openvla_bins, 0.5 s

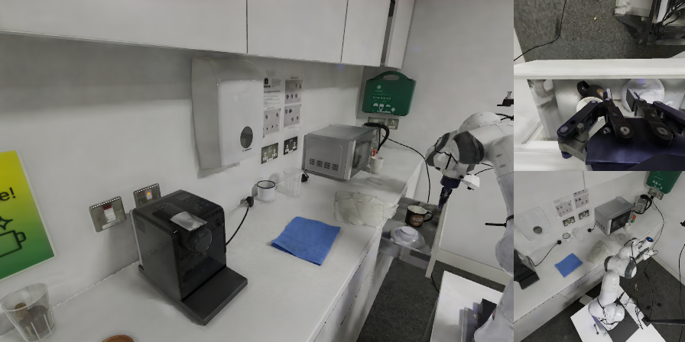R 927 174 1250, -5 92 39, -64 27 -72, 31. Camera 590, 0 -93 -36

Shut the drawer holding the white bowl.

155 156 99 134 125 135 89
